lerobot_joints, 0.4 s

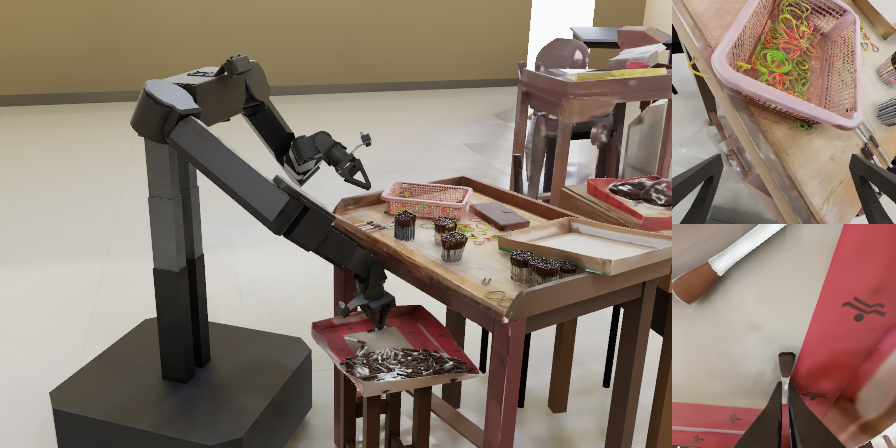R joints -61 11 113 -52 98 0 -40, 496 -52 -213, 14 16 -98, -77 64 0, 4. L joints 17 -36 -43 136 22 80 -67, 368 224 65, 78 -3 -63, 27 -89 37, 99. Camera 998 -1725 695, -33 88 -34, 94 35 0
{"right_j1.pos": -61.5, "right_j2.pos": 11.1, "right_j3.pos": 112.6, "right_j4.pos": -52.4, "right_j5.pos": 98.2, "right_j6.pos": 0.3, "right_j7.pos": -39.6, "right_grip.pos": 4, "left_j1.pos": 16.8, "left_j2.pos": -36.2, "left_j3.pos": -43.4, "left_j4.pos": 135.7, "left_j5.pos": 21.8, "left_j6.pos": 80.3, "left_j7.pos": -67.3, "left_grip.pos": 99}

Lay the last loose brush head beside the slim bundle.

{"right_j1.pos": -62.3, "right_j2.pos": 12.2, "right_j3.pos": 112.3, "right_j4.pos": -54.5, "right_j5.pos": 98.0, "right_j6.pos": 1.3, "right_j7.pos": -40.3, "right_grip.pos": 0, "left_j1.pos": 16.8, "left_j2.pos": -36.2, "left_j3.pos": -43.4, "left_j4.pos": 135.7, "left_j5.pos": 21.8, "left_j6.pos": 80.3, "left_j7.pos": -67.3, "left_grip.pos": 99}
